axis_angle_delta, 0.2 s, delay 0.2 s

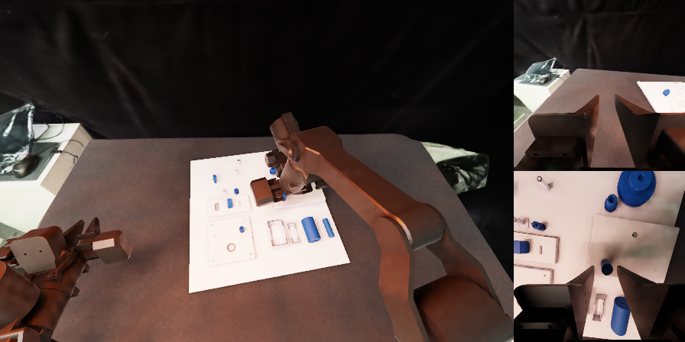R 451 -109 56, 20 6 -98, 30 -96 0, 34. L 340 313 138, 93 18 -31, 19 -98 0, 23. Camera 164 -24 556, 59 -2 -81, -2 -100 1

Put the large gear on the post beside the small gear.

right position: 0.1 0.1 -0.9; rotation: -0.60 -0.14 -0.79 0.3; gripper: 3.3
left position: 0.0 0.0 0.0; rotation: 0.22 0.97 -0.10 0.1; gripper: 2.3
